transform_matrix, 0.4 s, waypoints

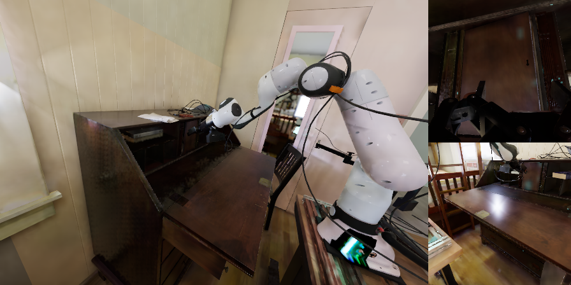R 780 -172 152, 75 -24 -61, 32 95 2, 88. Camera 356 589 419, 32 -89 -33, -91 -39 16
matrix: -0.576 0.319 0.753 0.780 0.210 0.947 -0.242 -0.172 -0.790 0.019 -0.613 0.152; gripper: 0.088

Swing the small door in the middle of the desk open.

matrix: -0.585 0.294 0.756 0.816 0.181 0.956 -0.232 -0.179 -0.791 0.001 -0.612 0.142
